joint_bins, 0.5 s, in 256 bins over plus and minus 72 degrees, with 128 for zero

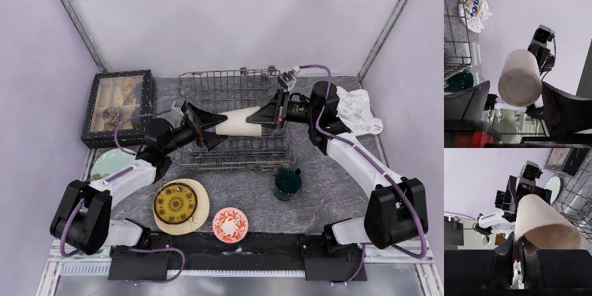R joints 16 79 57 17 -60 65, 287 -47 321, 22 97 -4, 32 -11 -94, 7. L joints -24 76 36 41 34 -92, 293 36 270, 52 -85 1, 2 2 100, 85. Camera -171 9 950, 50 4 -87, 1 -100 -4

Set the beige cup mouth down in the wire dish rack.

128 128 128 128 128 128 0 128 128 129 127 128 128 255
